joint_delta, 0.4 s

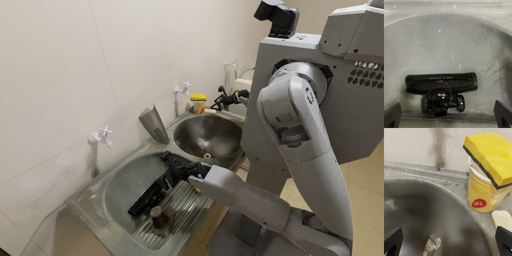R joints 23 -17 -11 126 -12 -41 15, 483 -293 143, 87 20 -46, 23 -97 0, 89. L joints -37 7 13 -133 11 41 4, 379 324 91, 83 3 -56, 4 -100 1, 90. Camera -57 712 753, 48 -66 -58, -81 -58 0

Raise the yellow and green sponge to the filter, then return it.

R444366473449436455598500 L459532570479558578519499
